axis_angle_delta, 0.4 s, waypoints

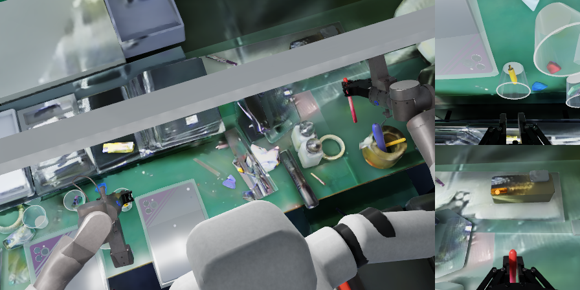R 401 -564 134, 68 -2 -74, -12 -99 -8, 10. L 417 134 99, 47 -19 -86, 26 96 -7, 17. Camera -58 94 1329, 36 -19 -92, -47 -88 0

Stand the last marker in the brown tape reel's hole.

right position: -6.7 -3.3 6.6; rotation: -0.02 -1.00 0.00 25.7; gripper: 0.0
left position: 0.0 0.0 0.0; gripper: 1.6
